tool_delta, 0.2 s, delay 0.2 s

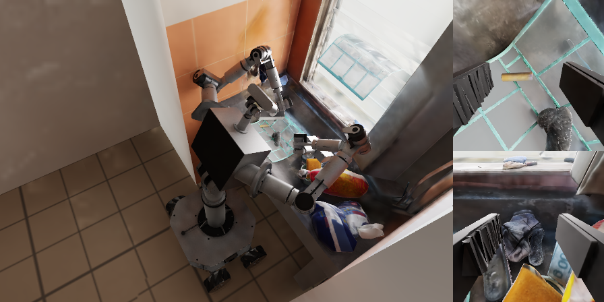R 550 1256 850, 73 53 44, 52 0 -86, 58. L 264 1357 1134, 3 87 48, 100 -3 -1, 72. Camera 1440, 0 84 55, 100 0 0

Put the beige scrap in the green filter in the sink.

R500500500500500500499 L494605460458514531495
